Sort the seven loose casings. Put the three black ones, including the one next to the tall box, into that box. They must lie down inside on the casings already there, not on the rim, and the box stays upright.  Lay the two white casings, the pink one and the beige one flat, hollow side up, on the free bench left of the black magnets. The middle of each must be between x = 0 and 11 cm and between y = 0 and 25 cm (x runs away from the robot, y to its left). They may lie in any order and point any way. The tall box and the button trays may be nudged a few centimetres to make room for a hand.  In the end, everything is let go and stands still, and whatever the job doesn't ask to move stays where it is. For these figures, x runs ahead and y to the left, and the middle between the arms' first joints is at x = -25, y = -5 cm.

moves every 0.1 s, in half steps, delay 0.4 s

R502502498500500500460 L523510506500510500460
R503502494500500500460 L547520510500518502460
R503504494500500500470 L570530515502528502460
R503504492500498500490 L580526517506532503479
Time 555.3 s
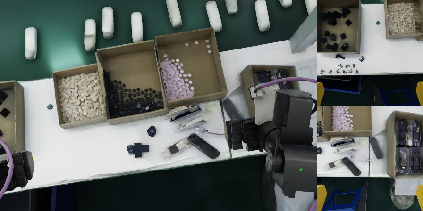C576 R553702288495589545599497517093 L415701268493588546599500514093

R503502492502498500495 L574516516510530504488
R506500491 L574514520512528504500
R504498490 L574516520510528504500
R504494490 L571518522510528504500
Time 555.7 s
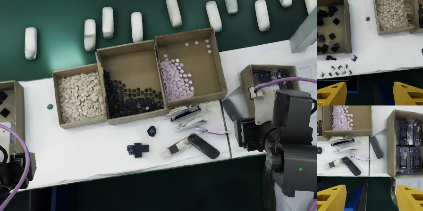C576 R553702288495589545599498517047 L423707270500590543600499503039

R502492490506498501500 L573518522510528504500
R502494490 L573520522510528504500
R501494492 L573520522510528504500
R501494492 L573522524510528504500
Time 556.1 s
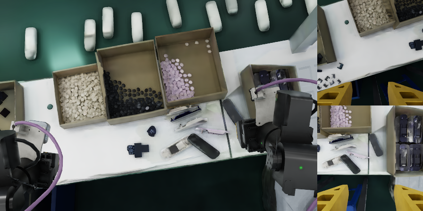C576 R554704287495590543599498516044 L437712272508590543599499484033

R501494492506498501500 L575526526508530503500
R499494492506496501500 L574530528506530503500
R499494492506496501500 L576534530506530503500
R501494492506498503500 L578534529505532505500
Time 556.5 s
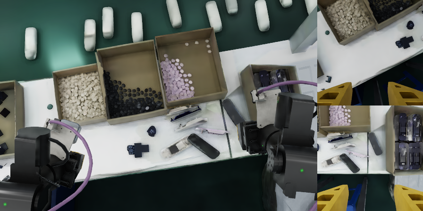C576 R554704287496590543599497516044 L449716274514589543594501467033

R501494492506498503500 L579530527508534503500
R499494492506498503500 L581530527508536503500
R497494493506496503500 L581532527508536503500
R497494493508496503500 L581532525506536503500
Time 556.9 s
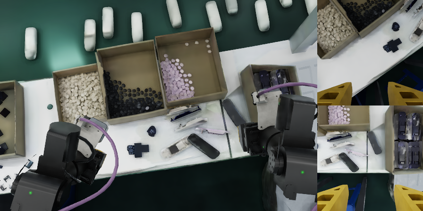C576 R555705286496590543599497516044 L462721277520589540588501453033

R499496492508496503500 L583534523506538503500
R500496490508496503500 L587532524506540501500
R499494492508496503500 L587526524506540499500
R501494492508496503500 L593520525507540497500
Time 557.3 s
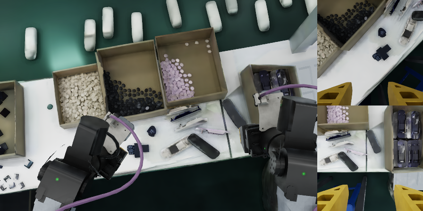C576 R556705285496590543599497516044 L474726280525589537579503439033

R501496492508496503500 L599512528509542495500
R499496492506496501500 L601506528509540493500
R499494492508496501500 L601508526509542493500
R499494492508496501500 L599512524507542493500
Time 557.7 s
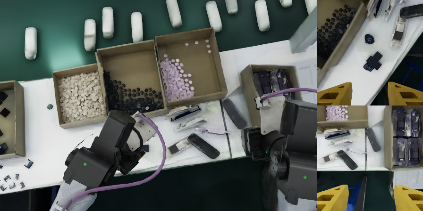C576 R556706283496590543599497515044 L485735282527591531568505426033

R501496492508496503500 L598512522507542493500
R501496492508496503500 L600514520505544493500
R499496494506496503500 L602516518505544493500
R499496494506494503500 L600516518505544495500
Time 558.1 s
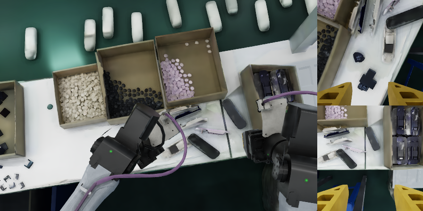C576 R557706282496590543599497515044 L498740286532591526554506416033

R499496492508494503500 L599518516503544494500
R500498490508496503500 L599520514503544494500
R498496489508496503500 L594522509501542496500
R497494493508496501500 L591530500498544498500
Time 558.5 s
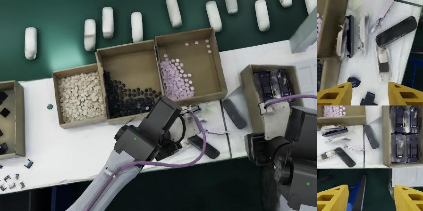C576 R558707281496590543599497515044 L510745290536591521538506408033

R499494494508496501500 L584532495496542501500
R499496494506496503500 L573534489493540503500
R499496496506496503500 L553528484491534503500
R497496495506494503500 L534532477491530503500
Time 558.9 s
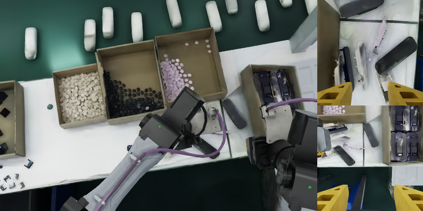C576 R559708279496590543599497515044 L523748294540590518523509403033

R495496495506494503500 L522534475489528502500
R495496495506496503500 L518534477491524503500
R495494495508496503500 L520532477492522501500
R495494495508496503500 L516528476492520501500
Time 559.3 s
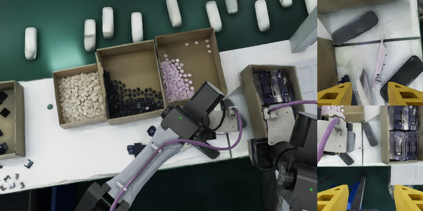C576 R560708279496590543599497515044 L535753298543589513507511401033

R497494495508496503500 L518524477492520501500
R494494497508496503500 L520522479492520499500
R494494497506496503500 L520524479492518499500
R494494499506496503500 L518522477492518501500
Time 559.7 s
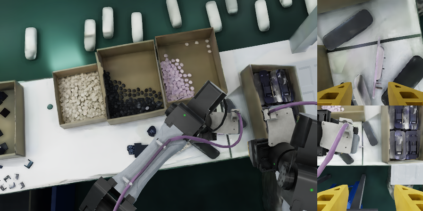C576 R561709278496590543599497516044 L537758297542590509498510401033

R494494499506496503500 L516516476492514501500
R494494499506496503500 L514510478492512499500
R494494499506496503500 L510508475492510499500
R494494499506498503500 L510508475490510500500
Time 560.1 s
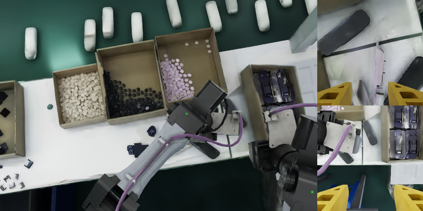C576 R561709277496590543599497516044 L538761298542590507493511401033

R496496501 L508508475490508500500
L507508479492508501500
L503506482494506501500
L501504492
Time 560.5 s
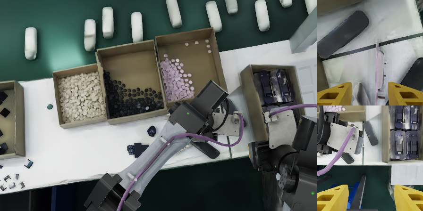C576 R561709277495590544599498517044 L539761298542590506491511401033

L500502498
hold
hold
hold
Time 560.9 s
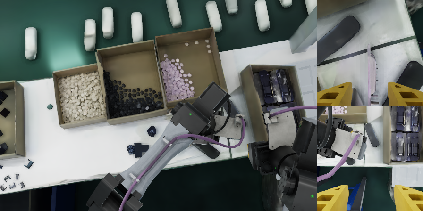C576 R560708277494589545598498517044 L540762295543590502488508401033

L501516504
L501528504
L504540503
L502546500
L504548503
L505542505
L507536505
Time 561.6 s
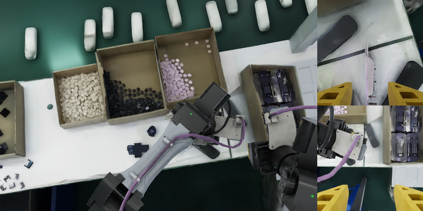C576 R560708277494589546598498517044 L540763295543590501487507401033

L507534505
L506534503
L506532503
L504528501
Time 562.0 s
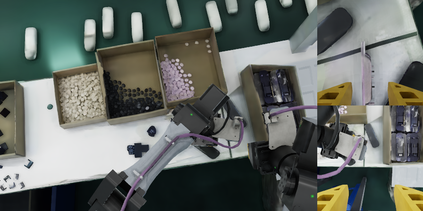C576 R560708277494589546598498517044 L540768294542591500487506401033

L504522501
L504518501
L504518501
L504518501
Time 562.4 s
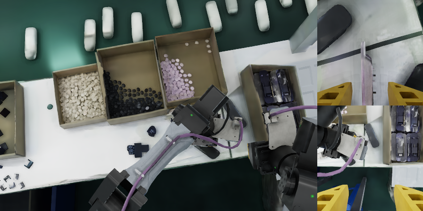C576 R560708277494589546598498517044 L540770295542591500487506401033

L502514502
L502508502
L499504504
L500502502
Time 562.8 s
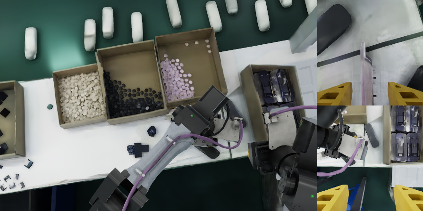C576 R560708277494589546598498517044 L541771295542591500487507401033

hold
hold
hold
L498500500500498500468
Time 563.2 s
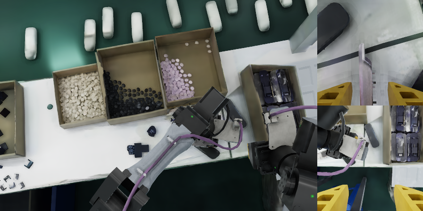C576 R560708277494589546598498517044 L541773295543590501487507401033

L498500500500498500468
L498500500500498500488
L498498500500498500492
L498500500500498502492
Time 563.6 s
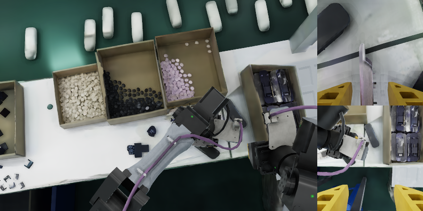C576 R560708277494589546598498517044 L541773295543590501487507401033

L498500500500498502492
hold
hold
hold
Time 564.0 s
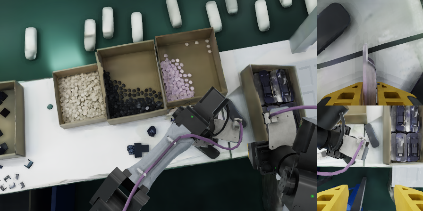C576 R560708277494589546598498517044 L541773295543590501487507401009

hold
hold
hold
hold
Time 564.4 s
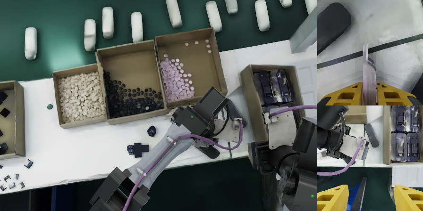C576 R560708278494589546598498517044 L541773295543590501488507401009

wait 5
L498472500498496500492
L498444500498492498492
L488416500493480493492
L478390500492470489492
L479382503494470487492
R494510501498496498500 L459378502495464483492
R486522502496490497500 L441390503493460481492
R483522503496490497500 L439416504493464483492
R479520507499488496500 L435428514495464479492
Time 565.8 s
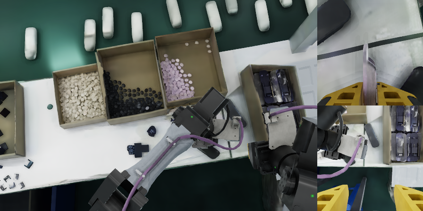C576 R560708277494589546599498517044 L540770293541591500496502400009

R478520511501486496500 L437436516498466475492
R476526510501484496500 L430440509498466475492
R474528512501482496500 L429436513500466472492
R470528511501480494500 L432434518503468470492
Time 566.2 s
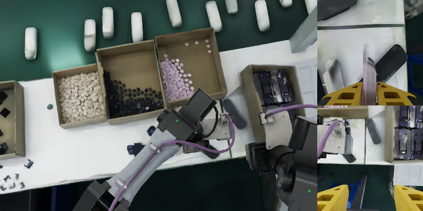C576 R559712277493591542598498519044 L530760290541591502513496401009

R468530513501478494500 L433436516505468470492
R478520511501484494500 L459440518506478473492
R478520511501484494500 L457444515506478473492
R476524512501484496500 L453446513506476473492
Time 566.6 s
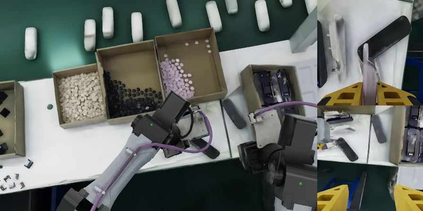C576 R556717278492592539597498524044 L517760288541591503529490405009

R470536513499480496500 L434450508502472472492
R478526511499484496500 L451446514506478475492
R478526513499484496500 L453446517508478475492
R475526514499482496500 L449448512506478475492
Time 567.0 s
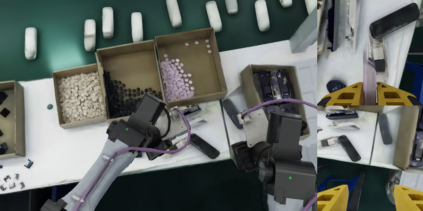C576 R552722279490593536594497533044 L504758287544589507543486411009

R468536511497478495500 L433452503504474476492
R474528510499482496500 L450452510505480479492
R476526510499482496500 L450452508507480479492
R476528512501482496500 L444456505506478477492
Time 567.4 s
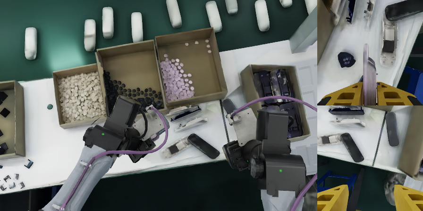C576 R549727280489594533592497539044 L493757286546588511555481419009

R470536511497480495500 L430460497502474476492
R474530508499482496500 L444458507505480479492
R476528508499482496500 L449458504505480481492
R478530509499482496500 L444460497503480480492
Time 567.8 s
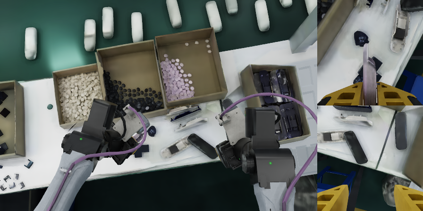C576 R545732281488595529589497546044 L482756285548587514564477427009

R474538510497480495500 L431462489499476480492
R479532507496482497500 L442462495503480482492
R479532507498482498500 L445466491501482482492
R479532507498480498500 L442470485499480482492
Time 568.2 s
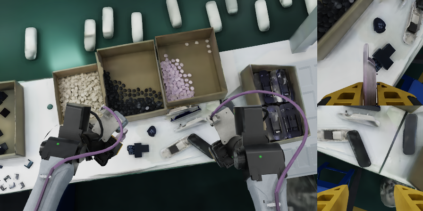C576 R542738282488596526585497553044 L470755285549585519573473437009

R473540506497478495500 L428470482497476479492
R479530505496482497500 L447470488501484484492
R479536505496480497500 L453480488503482482492
R481542505497478495500 L451492490501480482492
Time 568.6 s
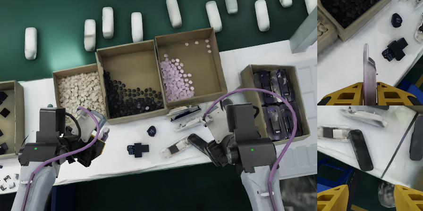C576 R540743283488597523582497557044 L460754285549584524579469447009

R481544503494478497500 L453494490501480482492
R482550501493476495500 L453510503503472484492
R483548503494476497500 L468528507501472482492
R484544501496476497500 L476534508501474482492
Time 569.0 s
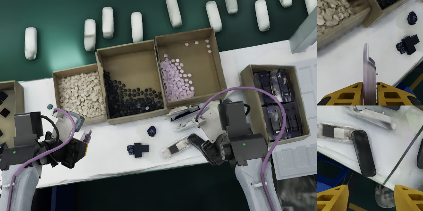C576 R537749283487597519577498564044 L448755283549583527585463462009

R486538500496478497500 L480532523505476485492
R488530502498482498500 L487526532508480487492
R488524500498484500500 L493522531510484487492
R490522498498486500500 L495518530512488490492
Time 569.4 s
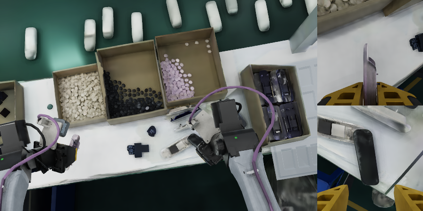C576 R536758284488598513571499571044 L440760280548583528587457477009

R490518496496486499500 L496512528512490490492
R491516494496488499500 L496506528512490490492
R491514494496490499500 L496504526512492490492
R491514492496490499500 L496502524511492492492
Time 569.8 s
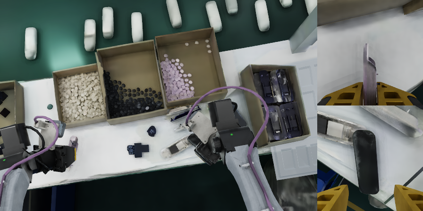C576 R535762285488599512566499575044 L439768281547583530588454487009

R491514492496490499500 L497504522511494492492
R491514491496490499500 L497504522511494492492
R491510491496490499500 L497498520511496492492
R489508490496492499500 L497494518511496492492
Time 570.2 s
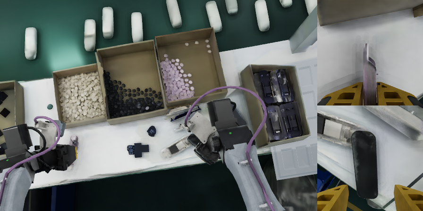C576 R535764285488599511564499577044 L438771282547583531588454490009

R491506491496492499500 L497494516509498493492
R491506491496494499500 L498492514507498493492
R491506491496494499500 L496492512507498493492
R492506489494494499500 L496492512507498493492
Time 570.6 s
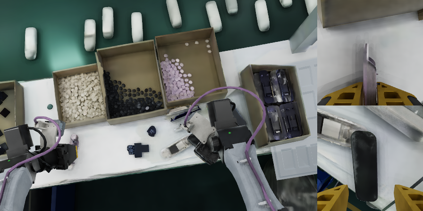C576 R535766285488599511563499578044 L438773283547582533588453492009

R493504491496494499500 L496492512507498493492
R497502491 L498492510507500495492
R499500494 L501492508505500497492
R501500494 L501494504
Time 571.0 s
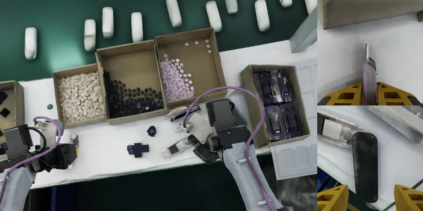C576 R535766285488599511562499578044 L438773283547581534588452492009

L502496502
hold
hold
hold
